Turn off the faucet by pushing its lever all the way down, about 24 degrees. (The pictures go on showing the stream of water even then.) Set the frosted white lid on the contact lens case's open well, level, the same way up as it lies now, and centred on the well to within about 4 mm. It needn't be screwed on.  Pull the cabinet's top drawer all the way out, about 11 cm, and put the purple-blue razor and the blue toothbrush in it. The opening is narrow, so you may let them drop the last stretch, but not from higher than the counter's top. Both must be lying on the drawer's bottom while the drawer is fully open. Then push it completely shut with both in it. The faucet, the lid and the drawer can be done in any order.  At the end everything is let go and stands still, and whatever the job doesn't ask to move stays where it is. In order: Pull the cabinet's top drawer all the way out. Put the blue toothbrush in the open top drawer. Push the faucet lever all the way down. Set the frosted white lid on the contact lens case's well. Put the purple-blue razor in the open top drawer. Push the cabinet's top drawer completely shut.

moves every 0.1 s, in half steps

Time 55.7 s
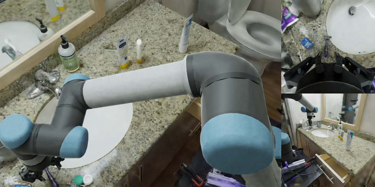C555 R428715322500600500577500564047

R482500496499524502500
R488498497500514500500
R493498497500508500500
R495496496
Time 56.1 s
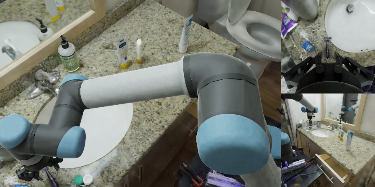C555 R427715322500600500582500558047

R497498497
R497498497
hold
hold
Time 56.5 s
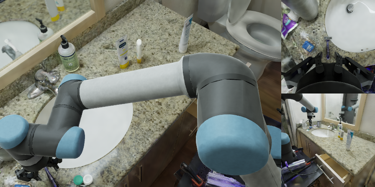C555 R426715321500600500582500557047

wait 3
R500512500
R497524501
R497534501
R496544500
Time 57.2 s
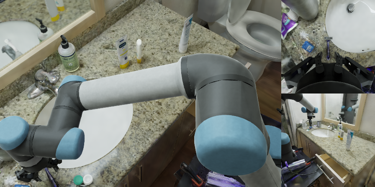C555 R426716321500600500582500557047

R497538501
R497542501
R500544500
R500544500
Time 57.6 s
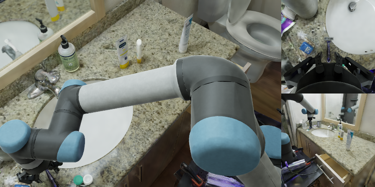C555 R425721321500600500582500557047

R502540501
R502536501
R502528501
R502522501
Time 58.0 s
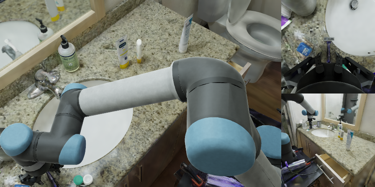C555 R425725321500600500582500557047

R502516501
R502512501
R502508501
R502506501
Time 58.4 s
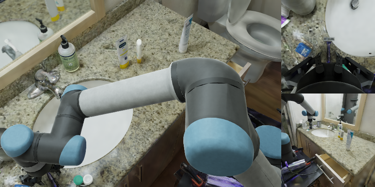C555 R425726321500600500582500557047

R502504501
hold
R502502501500498500460
R500500500500498500460
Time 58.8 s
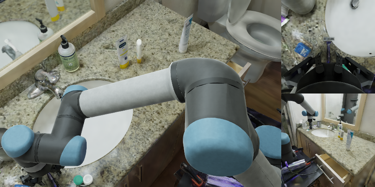C555 R426727321500600500582500557046

R500500500500500500460
hold
R500498500500500500469
R500498500500500500484
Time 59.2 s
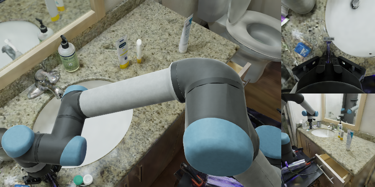C555 R426727321500600500582500557013

R500498500500500500487
R500498500500500500487
R500498500500500500487
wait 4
R500488500
R500478500
R524448515
R546418530
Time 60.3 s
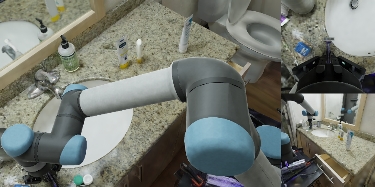C555 R427725322501600500582500557013

R567394546
R582380556
R591372560
R595370562
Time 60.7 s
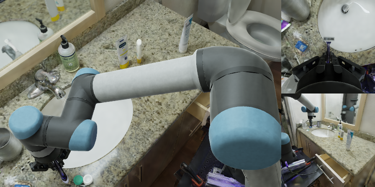C555 R435712328501600500582500557013

R599368563
R599368561
R577398547
R554430531
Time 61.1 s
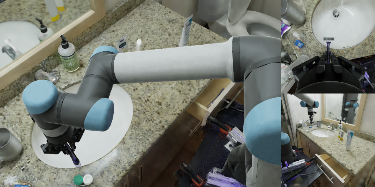C555 R446697335501600500582500557013

R531460519
R515478509
R507488503
R504494502
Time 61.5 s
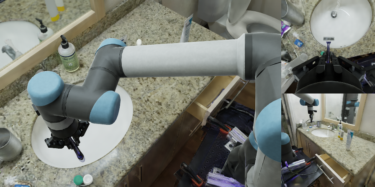C555 R449693337500600500582500557013

hold
hold
R498504499
R496504498
R496504498
R496502498
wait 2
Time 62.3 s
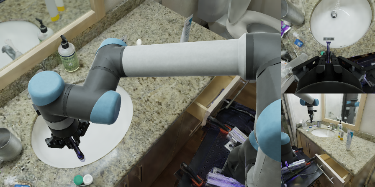C555 R449693337500600500582500557013

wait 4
R501500507
R506502525499504502490
R512506554497510501490
R522510592497516503490
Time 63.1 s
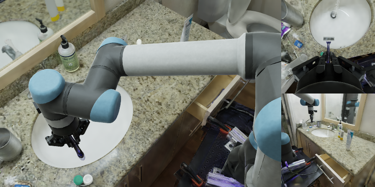C555 R449693338500600500582500557013

R534514630495522502490
R551518667494528504490
R569520699493534506490
R590524725492540507490
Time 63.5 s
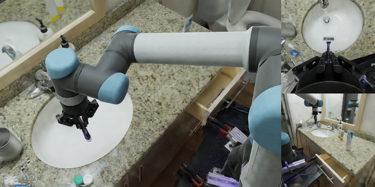C555 R454696358499600497589503546013

R614528744491544509490
R597522690494534508490
R618524698494538508490
R641526704493542510490
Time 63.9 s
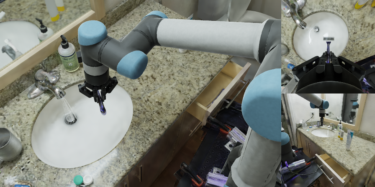C555 R466699384495600495595507531013

R618522660494534508490
R646526675495540511490
R674530682496546514490
R645524644498538510490
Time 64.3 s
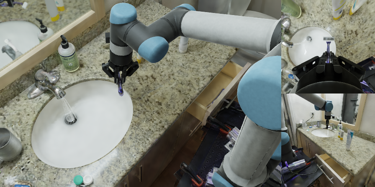C555 R483702406490599494598511514013

R676528652497544512490
R703532651499548513490
R668526617499538511490
R696530619500544513490
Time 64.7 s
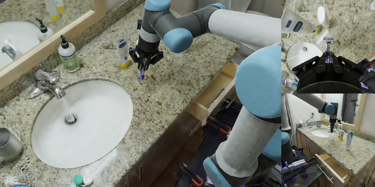C555 R505706424484599496599516496013

R719532612502548514490
R748538606503556517490
R702530578503544512490
R712532565505548513490
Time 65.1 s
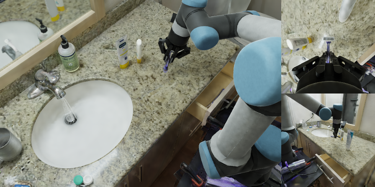C555 R531710437478598500595521476013

R717534550506550511490
R734536538508554512490
R742540524509556513490
R738540509512556512490
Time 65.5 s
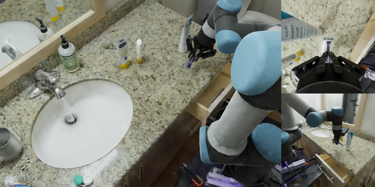C555 R558714443474596508586527457013

R725538494512554512490
R705536480513552510490
R683534472512548508490
R658530467512542508490
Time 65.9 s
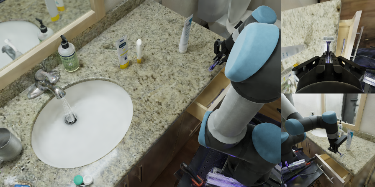C555 R584718442473594519574533441013

R635526465511538505490
R610522467509532504490
R584518471508526502490
R558514479506518501490
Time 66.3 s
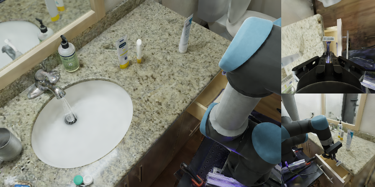C555 R598721438474593526564536432013

R535508485504510502490
R519504491502506501490
R510502493
R504502495
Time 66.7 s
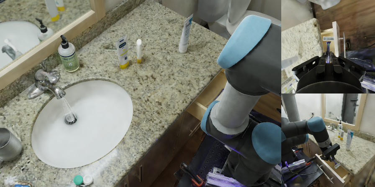C555 R601722437475593528561537430013

R500502496
hold
hold
hold
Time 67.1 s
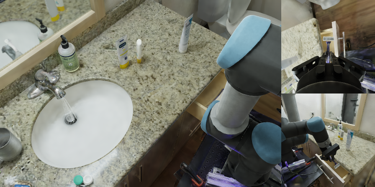C555 R601722437475593528561537430013

hold
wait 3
R500508509
R501516518
R500524524
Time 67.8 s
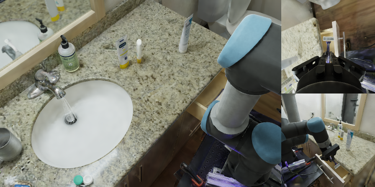C555 R601723437475593528561538430013

R498528528
R499530530
R498528528
R499526526
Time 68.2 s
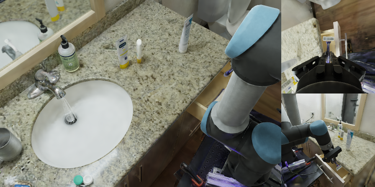C555 R601726440475593528561538430013

R499524522
R500524520
R501522518
R500520515
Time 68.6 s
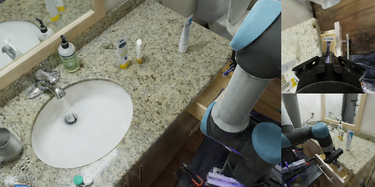C555 R601729443475593528561538430013

R500518513
R501518512
R501516512
R502514510
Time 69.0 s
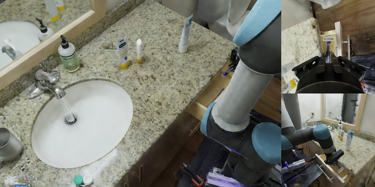C555 R601731444475593528561538430013

R500514509
R500512509
R500510509
R501508507
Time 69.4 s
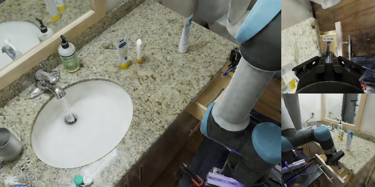C555 R601733445475593528561538430013

R502508505
R502508505
R501508503
R501508503
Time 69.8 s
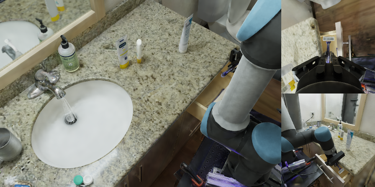C555 R601733445475593528561538431013

R501508503
R501510503
R499510502
R499512502
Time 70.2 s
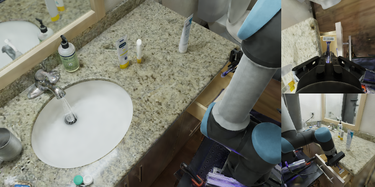C555 R601734445475593528561538431013

R500510500
R498510499
R498510499
R498508499
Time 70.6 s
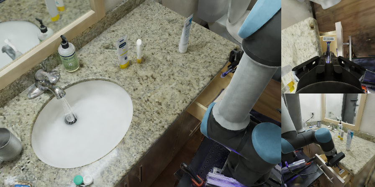C555 R601735446475593528561538431013

R498506499500500500514
R500504500500500500511
R500504500500500500511
R500504500500500500511
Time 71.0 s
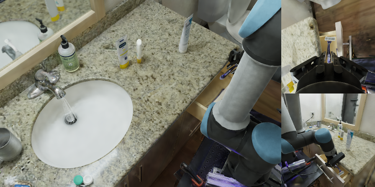C555 R601735446475593528561538431023

hold
hold
hold
hold
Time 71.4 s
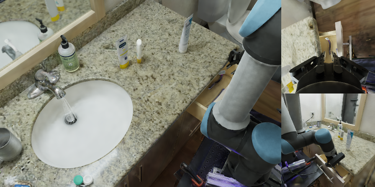C555 R601736446475593528561538431024

hold
hold
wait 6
R520474481
R542448462499498502500
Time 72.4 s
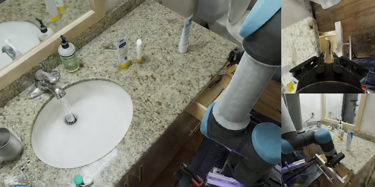C555 R601735445475593528561538431024

R548452454500496504519
R549462452500492509519
R542478456500492509519
R539490459501490512519
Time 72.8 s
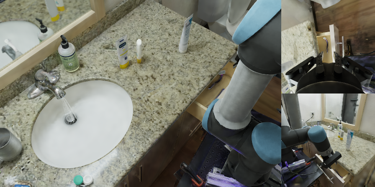C555 R607730439472592527562539432041

R531496466500492509500
R529502467500492509517
R528508469500490509517
R529510467502490510517
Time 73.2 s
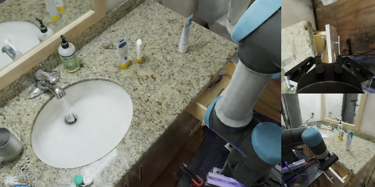C555 R610730436468591526563541434044

R530512468501490512516
R526512472502492510500
R524516472500492509508
R523520473500492509508
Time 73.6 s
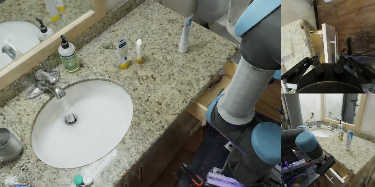C555 R614732432463589525564544437060

R524524472500492509508
R525526470500492509507
R521522474500494509500
R520526476501494507508
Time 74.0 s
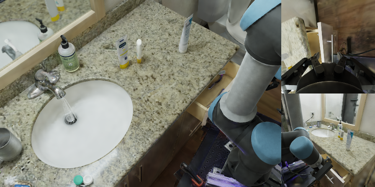C555 R617735428459588524564547439068

R520528476501494507508
R521532474501494507508
R521534474500492509508
R520530476501494507500
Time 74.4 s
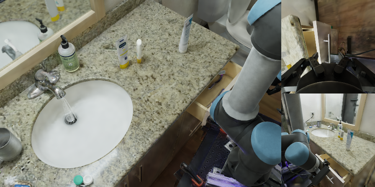C555 R619738426456587523564549441076

R519532478501494507508
R519534478501494507508
R519538478499494506508
R519540478499494506507
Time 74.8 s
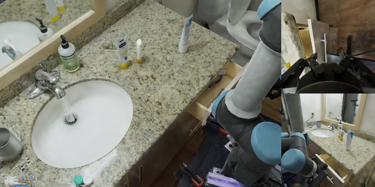C555 R621742423453585522564551443084

R516534481500496504500
R515536483500496504500
R514538484
R514540484500496504500
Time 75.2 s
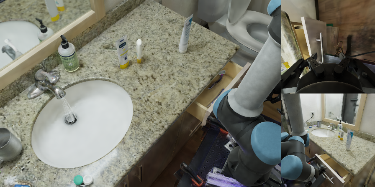C555 R623746421451584522564552444083

R513544486
R512536488
R511538490
R509540491
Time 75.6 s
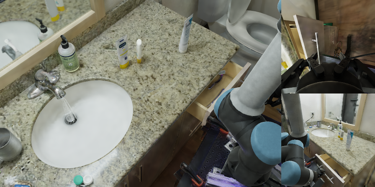C555 R624751420449584521564553444083

R508544493
R508548493
R507542494
R502544496
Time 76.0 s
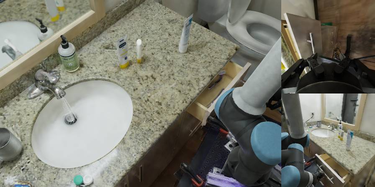C555 R625756419449584521564553444083

R497544501
R497540503
R490534508
R483526514
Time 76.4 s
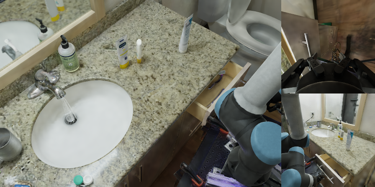C555 R625760419449584521564553445083

R478518519
R475512521
R470508526
R467504529
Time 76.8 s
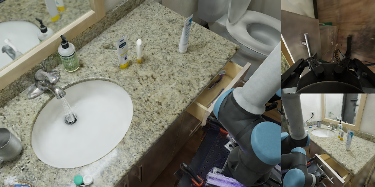C555 R622762422449584521564553445083

R464502530
R464502530
R462502531
R462502531
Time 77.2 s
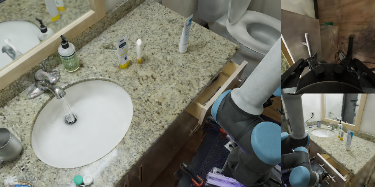C555 R618762425450584521564553445083

R461502533
R461500533
R461500533
R463500533
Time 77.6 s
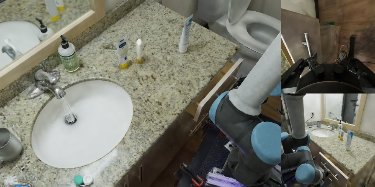C555 R613762429450584521564553444083

R465500532
R465500532
R465502532
R463502533
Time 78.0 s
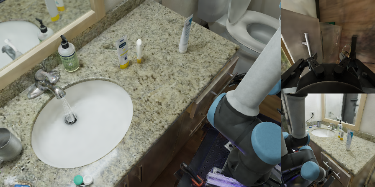C555 R609762432449584521564553444083

R463502533
R462500535
R462500535
R462500535
